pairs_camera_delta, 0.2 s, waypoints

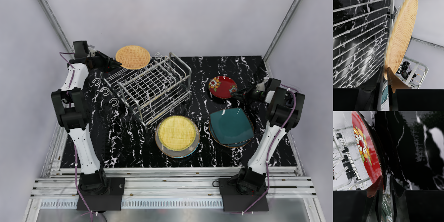R 372 -92 1134, -58 -29 76, 39 72 58, 7. L -245 -237 1043, 55 -30 78, 38 -75 -54, 6. Camera 963, -1 -50 -86

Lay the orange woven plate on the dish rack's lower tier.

R: position x=+0 y=+4 z=+5 rotation rx=-0.5 ry=-0.3 rz=-0.2 grip=-7 | L: position x=+3 y=+11 z=+7 rotation rx=-1.9 ry=+2.9 rz=+2.8 grip=-6
